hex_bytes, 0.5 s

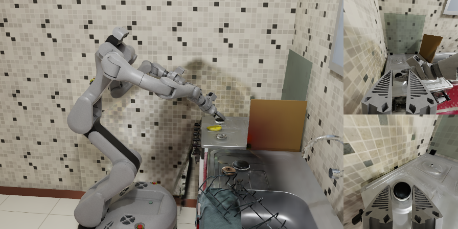R 329 783 2092, 56 64 52, 68 0 -73, 76. L 184 602 2120, 89 40 -23, -25 0 -97, 53. Base. Camera 825, 0 34 94, 100 0 0

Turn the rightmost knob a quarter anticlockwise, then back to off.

A269DB3DC8147FB8145A98008008008008008008F2800800800
